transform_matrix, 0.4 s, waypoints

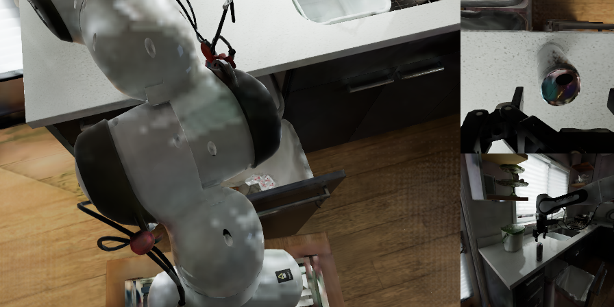R 587 174 191, 0 -1 -100, -14 99 -1, 84. Camera -47 -1 855, 41 -5 -91, -13 -99 0
matrix: -0.990 -0.140 0.004 0.587 -0.140 0.990 -0.006 0.174 -0.003 -0.006 -1.000 0.191; gripper: 0.084

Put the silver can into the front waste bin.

matrix: -0.950 0.312 -0.002 0.591 0.312 0.950 -0.003 0.176 0.001 -0.004 -1.000 0.160
